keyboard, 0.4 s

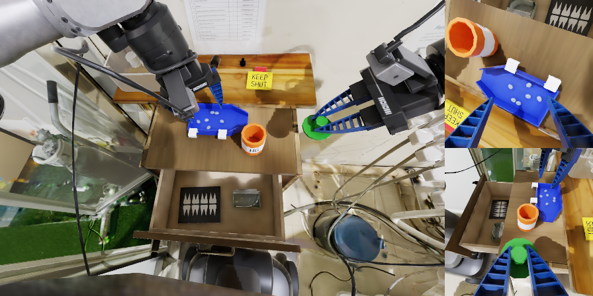R 164 336 195, -77 64 -5, -6 0 100, 22. L -83 389 279, 26 96 -12, -93 22 -31, 79. Camera 444, -8 91 40, 100 9 0

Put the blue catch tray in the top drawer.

R> x22 L> a24 f5 w11 i9 e10 j7
